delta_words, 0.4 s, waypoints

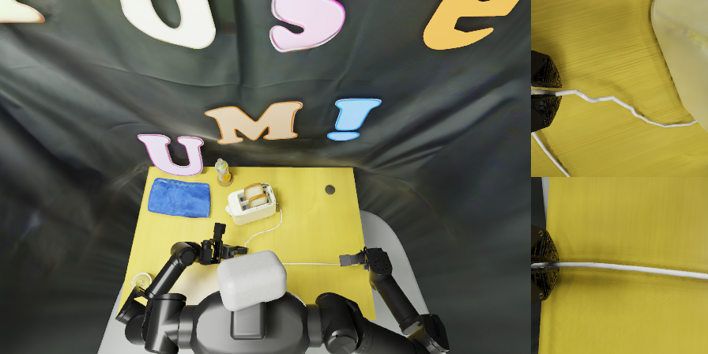R 491 1352 181, 21 98 2, -7 0 100, 4. L -87 1330 247, 64 74 21, 76 -57 -30, 4. Camera 1367, 0 90 43, 100 0 0

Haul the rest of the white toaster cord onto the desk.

R right 0 tipaway 0 close 4 L right 0 open 36
